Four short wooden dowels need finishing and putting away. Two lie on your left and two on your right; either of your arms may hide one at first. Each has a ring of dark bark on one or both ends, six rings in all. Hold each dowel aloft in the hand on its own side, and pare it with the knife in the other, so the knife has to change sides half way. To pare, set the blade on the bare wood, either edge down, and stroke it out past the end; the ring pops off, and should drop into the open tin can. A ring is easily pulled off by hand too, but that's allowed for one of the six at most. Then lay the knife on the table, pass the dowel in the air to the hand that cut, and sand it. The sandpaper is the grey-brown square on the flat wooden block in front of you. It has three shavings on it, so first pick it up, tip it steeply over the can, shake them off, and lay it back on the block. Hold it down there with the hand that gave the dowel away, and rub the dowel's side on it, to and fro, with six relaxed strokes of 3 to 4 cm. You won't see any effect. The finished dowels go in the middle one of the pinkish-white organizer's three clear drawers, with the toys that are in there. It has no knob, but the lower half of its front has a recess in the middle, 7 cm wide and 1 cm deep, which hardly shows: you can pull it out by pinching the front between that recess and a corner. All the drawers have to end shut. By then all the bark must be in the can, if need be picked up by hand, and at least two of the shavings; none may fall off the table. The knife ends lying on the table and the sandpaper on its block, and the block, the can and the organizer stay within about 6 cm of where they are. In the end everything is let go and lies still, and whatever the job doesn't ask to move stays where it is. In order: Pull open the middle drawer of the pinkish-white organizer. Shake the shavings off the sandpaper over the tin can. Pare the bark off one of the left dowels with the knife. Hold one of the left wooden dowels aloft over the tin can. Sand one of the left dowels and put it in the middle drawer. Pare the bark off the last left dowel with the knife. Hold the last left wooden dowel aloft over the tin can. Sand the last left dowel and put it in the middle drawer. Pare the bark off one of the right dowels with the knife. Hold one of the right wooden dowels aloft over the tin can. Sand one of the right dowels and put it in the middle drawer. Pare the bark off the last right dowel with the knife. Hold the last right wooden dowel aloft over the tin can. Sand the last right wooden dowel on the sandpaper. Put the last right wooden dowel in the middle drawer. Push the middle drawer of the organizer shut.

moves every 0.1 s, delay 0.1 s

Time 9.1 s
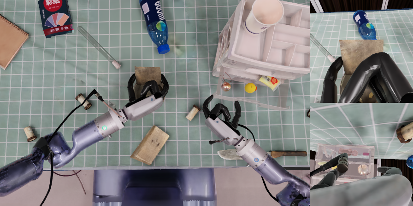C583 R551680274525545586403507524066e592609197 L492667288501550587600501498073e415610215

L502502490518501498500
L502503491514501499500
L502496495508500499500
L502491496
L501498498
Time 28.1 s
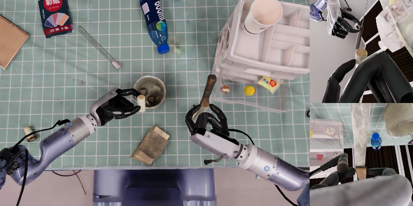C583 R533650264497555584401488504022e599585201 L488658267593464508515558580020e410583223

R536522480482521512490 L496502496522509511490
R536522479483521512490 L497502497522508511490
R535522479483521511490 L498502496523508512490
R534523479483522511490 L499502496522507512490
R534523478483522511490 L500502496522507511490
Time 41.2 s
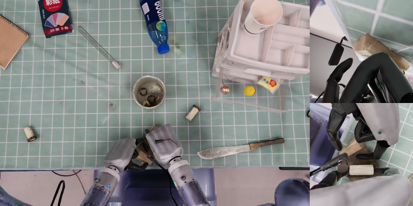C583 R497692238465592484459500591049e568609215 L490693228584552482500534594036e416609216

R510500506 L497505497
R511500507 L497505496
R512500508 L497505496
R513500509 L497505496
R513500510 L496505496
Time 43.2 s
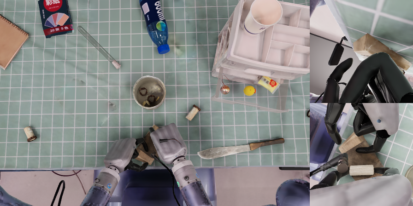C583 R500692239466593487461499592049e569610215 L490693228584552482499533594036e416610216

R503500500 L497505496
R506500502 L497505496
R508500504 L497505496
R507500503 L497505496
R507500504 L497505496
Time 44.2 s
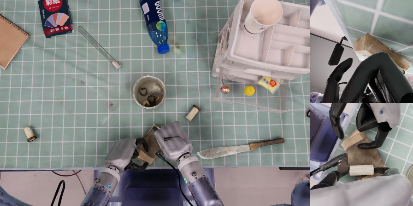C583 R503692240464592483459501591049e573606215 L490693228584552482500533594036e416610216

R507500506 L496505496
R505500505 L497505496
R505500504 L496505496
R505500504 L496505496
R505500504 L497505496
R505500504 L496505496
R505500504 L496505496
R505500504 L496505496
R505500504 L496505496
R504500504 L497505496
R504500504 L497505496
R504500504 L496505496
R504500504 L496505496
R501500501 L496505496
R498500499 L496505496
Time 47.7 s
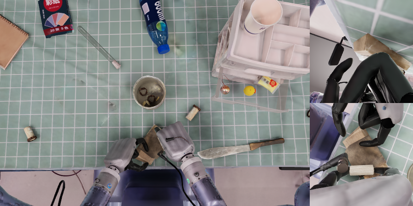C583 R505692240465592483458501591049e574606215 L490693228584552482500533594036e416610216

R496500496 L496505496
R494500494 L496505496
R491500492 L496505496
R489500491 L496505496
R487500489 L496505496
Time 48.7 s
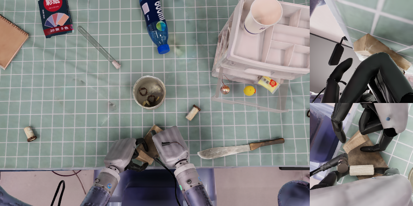C583 R501692236467593486461500592049e570610214 L490693228584552482500533594036e417609217

R498484500 L504493503
R506475506 L512482509
R504481507 L511484508
R500491505 L506491505
R497496502
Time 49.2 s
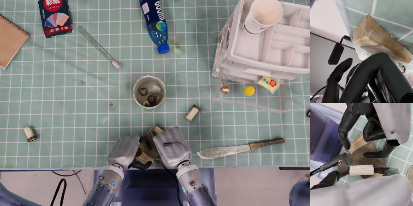C583 R502687236467593484460501592049e572606215 L493689229583553481499536593036e419606219

R497496502 L501498501
R497496502 L501498502
R497496502 L501498502
R497496501
R498497501
hold
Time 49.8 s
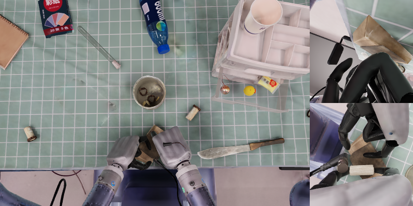C583 R502686236466593485460501592049e573605215 L493689229583553481499536593037e418606219

hold
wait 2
R511495506502498499490 L488497505498495502510
R522491513504497498490 L475495511497490504510
R537487520507495496490 L460495518495483507507
R545484522508494495490 L451496520493478508500
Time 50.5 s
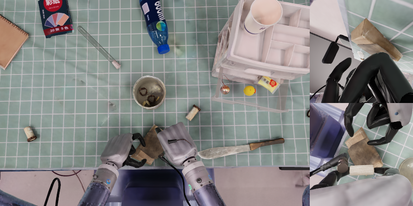C583 R509682241467594489456496590049e578598215 L484687233582556490485539591042e416603219

R552480525509494493490 L447498521493475509500
R554479525509493493490 L446500520493475509500
R555478526509493492490 L447501517494474509500
R556478526509494491490 L446502517495474510500
R555477525509494490490 L448502513495474511500
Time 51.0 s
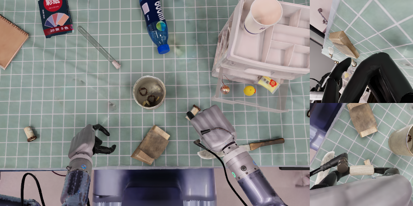C583 R534669256477597502446486583049e591578210 L457687242570569517441543569042e411598219

R556478524509494489490 L449501513496474511500
R557481525509494489490 L451501510497474510500
R558484526509494489490 L452501509497474510500
R559491527508493487490 L451500506497474511500
R558496527507493486490 L453500504498474510500
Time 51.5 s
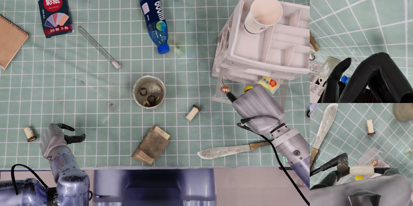C583 R562660271493598516434484574049e595568205 L430687247542582539410531531042e411599219

R554506525507492486490 L454500503499474510500
R549515522506491486490 L454499502499473510500
R530528511503494490490 L454499499499473510500
R513533504501497495490 L454500498500474510500
R502531498 L456502496500475510500
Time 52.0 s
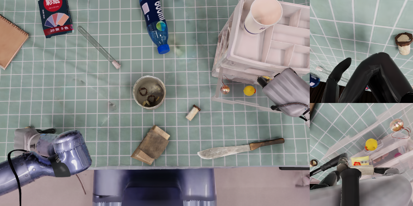C583 R581668281509596525424490565049e596576205 L405686248504587549402513485042e414601220

R502524498 L458503495500476509500
R501513499 L466504494501480507500
R500505499 L472505495502484505500
L487505496501492502500
L497503498
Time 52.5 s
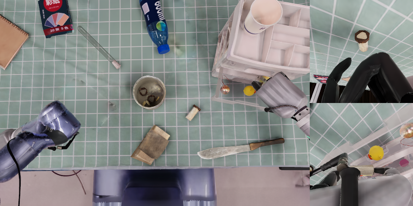C583 R581674281509596525424490564049e595584206 L389687246479585548410502456042e417604220

R502501499 L501502499e503497502
R502501499 L501502499e503497502
hold
hold
hold
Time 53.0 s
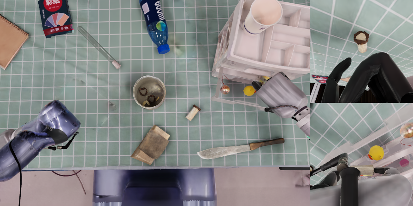C583 R581674281509596525424490565049e595584206 L390688246479585548410503456042e418604220

hold
hold
hold
hold
hold
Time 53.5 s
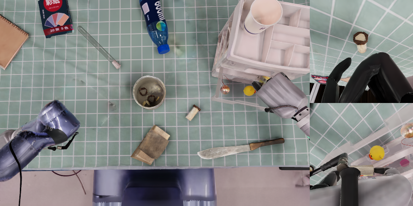C583 R581674281509596525424491565049e595584206 L390688245479585548410503456042e418604220

R500500500500500500521
R500500500500500500521
R500500500500500500515
R500500500500500500506
hold
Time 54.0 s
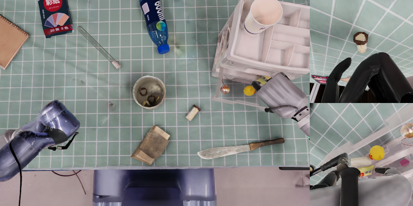C583 R581674281509596525424491565056e595583206 L390688245479585548410503456042e418604220

hold
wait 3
R500487500
R500474500
R500466498500503501500
R499467493500505502500
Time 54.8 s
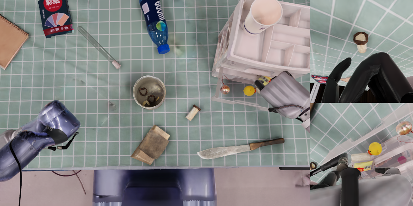C583 R582666280509596525425490566056e597576204 L390688245479585548410503456042e418604220

R497480476498512506500
R497493463497518509500
R497513450493520510491
R496523448493520508491
R494532450493519507500
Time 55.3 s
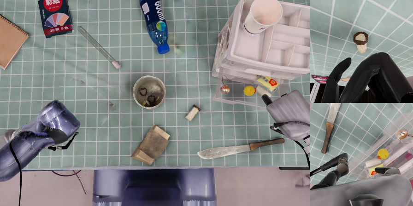C583 R581665260506598516447489584055e601570196 L390688245479585548410503456043e418604220

R493538454492519507500
R493541459492517506500
R492541463492516505500
R493533471494513504500
R493526477495510503500
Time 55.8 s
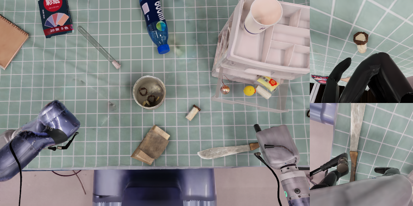C583 R579685240501600502474498597054e605583191 L390688245479585548410503456043e418604220

R496513489498505502500
R497503497
R499499501
hold
hold
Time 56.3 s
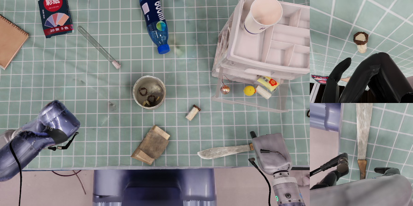C583 R578688237500600500478500598054e605590190 L390688245479585548410503456043e419604220

R499499501
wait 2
R499507501 L500507500
R500515500 L500515500
R499519499 L501519499
R499519499 L501518500
R499517499 L501517500
R499515499 L501516500
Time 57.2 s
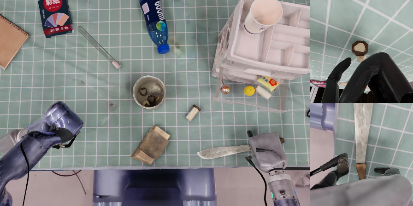C583 R579696237500600500478500598054e603595189 L390696246479585548411503455043e423608219

R499509499499500500460 L500509500499500500460
R499503499499500500460 L500503500499500500460
R500501500500501500479 L500500500500500500481
R500501500500500500484 L501501499500501500486
R500500500500500500484 L500500499500501500486
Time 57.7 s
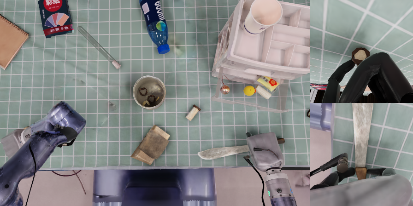C583 R578699237499600500479500598022e603597189 L390698246479585548410503456021e426610219

R500500500500500500484 L499500499500500500486
R500489499 L500489500
R500478500 L500477500
R501472502 L499471500
R501471502 L499472500
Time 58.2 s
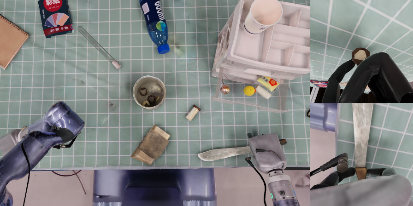C583 R578692236499600499479501598022e604593189 L390691246479585548410503456021e421607220

R501482502 L500484500
R501494502 L499494500
hold
hold
hold
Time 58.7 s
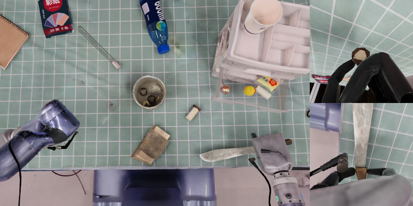C583 R578688237499600500479500598022e605588190 L390687246479585548410503456021e418603220

hold
R494494505503495497490 L512501507505500497490
R487489509507491494490 L523501513510500494490
R476484512511485492490 L537501520516501489490
R472481514512482491490 L544501524519501486490
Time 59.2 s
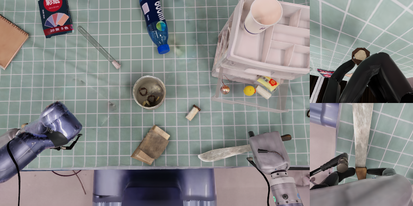C583 R574684240507599509467494594022e604589191 L398687251485579560412516456021e415602220

R469478517514480490490 L550500525521502484490
R469476518515480489490 L551498525522501484490
R468477518515480490490 L551496522522502484490
R468477519515479490490 L550494521522503483490
R469478520516479489490 L550493518521504482490
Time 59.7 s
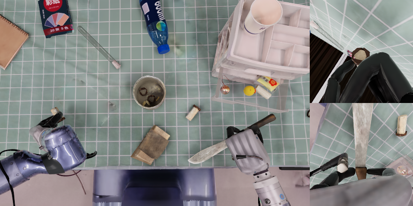C583 R558672249517590540433481572022e601592195 L423686264504549587421555472021e409603216

R469478520516479489490 L549491517521504481490
R468479519516479488490 L549489515519505480490
R468478519516479488490 L547487514518505480490
R468479518515480489490 L546484513517505478490e487518478
R469479519516480488490 L546483512515506477490e486518475
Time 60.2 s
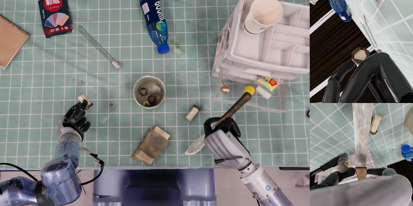C583 R542661259513570570409481536022e596589204 L446679273521511597445584502021e402609208

R469478518516480488490 L545479513513506476490
R468478518517480488490 L545476513511507475490
R468477517517480487490 L547473513508508474490
R468478517517480487490 L549471513506509473490
R467477517517480487490 L551473513503509474490
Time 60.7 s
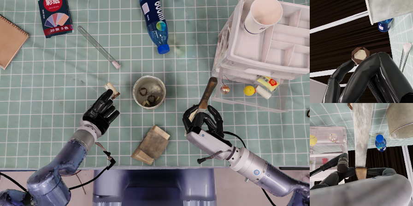C583 R525649268497544590400497498023e588583213 L470666280531481593489597524021e398614200

R467477516517480487490 L551477512501509476490
R466477515517480488490 L545483508500507482490
R466478515517481487490 L538488506500505486490
R464478513518481487490 L521495502500503493490
R462478513518481487490 L507498500
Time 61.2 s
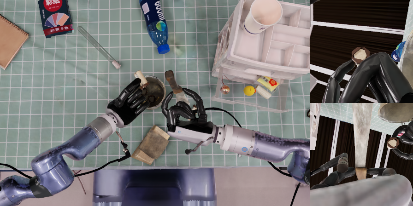C583 R508637275471518594409525467023e576576220 L489659285533470589520595525021e401614203

R460481512517482488490
R457483509517483489490
R463488506513486491490
R468492505510489492490
R483496503506494496490
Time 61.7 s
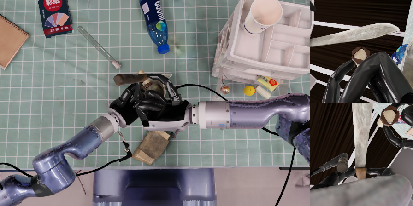C583 R488630279448501585426550454023e564571225 L489659285533470589520595524021e402614203

R495499500
hold
hold
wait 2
R496504498 L501500500497501497490
R492507496 L501501500494502495490
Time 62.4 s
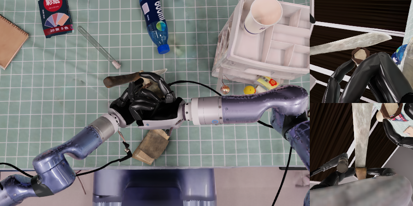C583 R487630279446500584427551454023e561571226 L490659285534471590522595522021e401613204

R490508494 L499500501494502495490
R489506494499500501490 L499500501494501495490
R497503491 L499500501497500497490
R504500486
R508499483 L502497501
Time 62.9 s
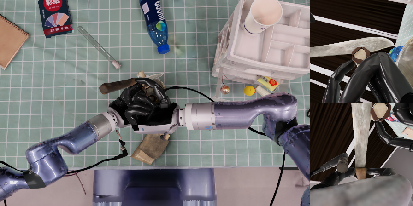C583 R485632275447499585427551454023e562571226 L489660285533476591527595515021e400606208

R509499483 L502497501
R513497489 L501498500
R517493497
R511495500
R503499500
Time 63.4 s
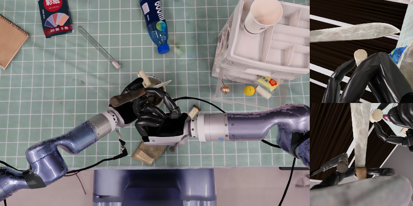C583 R491630271446500584427550454023e566568224 L490659285534475591528595515021e400606208

R500500500
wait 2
L497498500502502505490
L494497499505503511490
L491496499509505518490
L489496498511506522490
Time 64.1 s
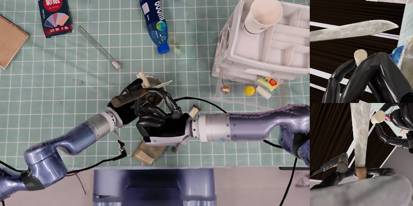C583 R491630271446500584427550454023e566567224 L488659284541475588515597520021e399605208

L488497498513506524490
L488498497514506525490
R503503500494503499490 L488500495515507525490
R505505500489505499490 L487502494516507524490
R504509501484507498490 L487503493517507523490
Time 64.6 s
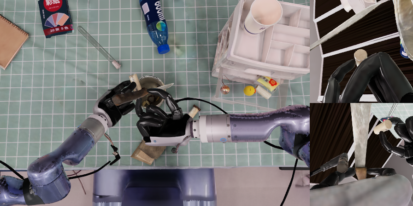C583 R492632271449508586426547452023e566566224 L482658282561478576477587544021e400603210

R503513501479509498490 L487504492517507523490
R498517500477510499490 L487504490517508522490
R495521501477511500490 L485504490517509522490
R491525500477511501490 L484505490517509521490
R489526499476511501490 L483505490518510520490
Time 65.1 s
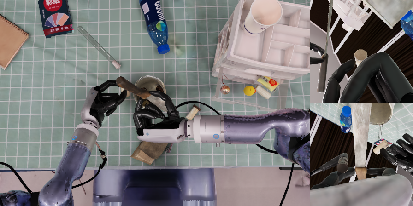C583 R491642271466546582417527451023e562565224 L475659278580485559457554572021e399605208

R487527499476512502490 L481505489518511520490
R486526500477512502490 L480505490518512520490
R485528498477512502490 L477504491518512519490
R483527497477512503490 L476503491518513519490
R483529495477513503490 L476503490518514519490
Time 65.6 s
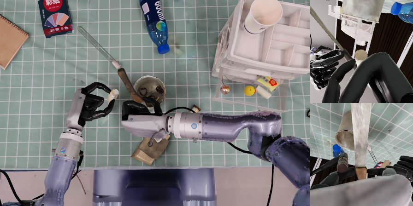C583 R485657269481579558407504464023e556572227 L466660272593500537463512592021e394605202

R482529495478513502490 L476503490518515519490
R481531495477514502490 L475503490517516519490
R480531495478515502490 L474503490516516519490
R480536497479516500490 L473502490516516519490
R480539499479517499490 L473501489516517518490
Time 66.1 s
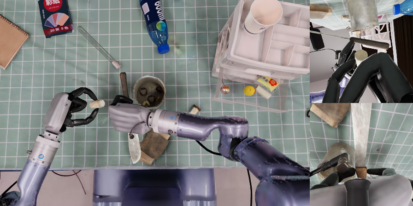C583 R475676266491597520400492495023e546584227 L453661266596526510497473596021e388599199

R477541504481518497490 L474501490516518518490
R475541506482518494490 L475502490516518519490
R481538504489511495490 L479502490516519518490
R489535502496505497490 L481502490515519517490
R498529499 L482504492514519517490
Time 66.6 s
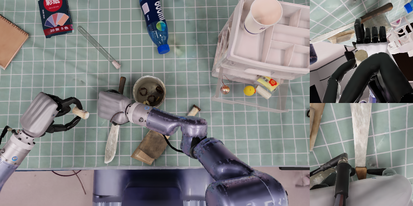C583 R466693268499600500402499518023e536595224 L444662260585552493535455582021e387595199

R501521499 L484504492513519517490
R501510500 L488503494511515514490
R500504500 L491502494509512510490
L494501498505506506490
L498501500
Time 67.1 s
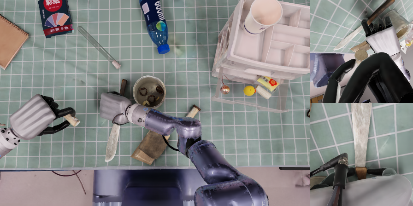C583 R466698267500600500402500518023e533603221 L438663257569571485562453563021e388594201

hold
hold
hold
R501500500500500500526 L510500492500500499490
R501500500500500500526 L521501484501500499490
R500500500500500500513 L535501475501500497490
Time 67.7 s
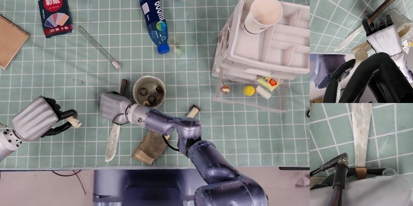C583 R466698267500600500402500518033e534602221 L443664254569571485562452562021e388594202

R500500500500500500505 L543500470501500497490
R500486501500500500536 L552498473500499497490
R500473503499501500536 L557497479499499497490
R496461520495506503518 L561497495498499498490
R496459534492510504506 L562497507
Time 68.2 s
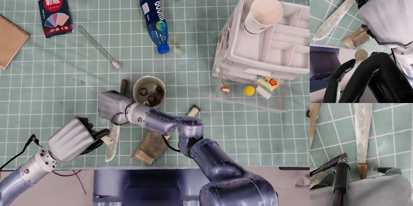C583 R465690269498600494402499522066e534595224 L469664244570570488561450562021e390594204

R499459541494510503500 L556497520497500500490
R500460540494509503500 L551499527496501501490
R507457536490512506500 L540499526
R515455532489515508500 L532499521499501501490
R529465518486515511500 L516501511
